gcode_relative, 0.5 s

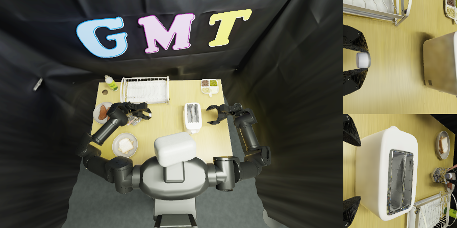R 410 -269 152, 5 74 -67, 100 0 7, 92. L 432 172 157, 4 -55 -84, -100 3 -6, 31. Camera 35 6 1287, 34 0 -94, -3 -100 -1

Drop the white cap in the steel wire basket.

T2 G91 G1 X2.8 Y145.5 Z-19.4 A11.8 B3.0 C1.2 S9.8
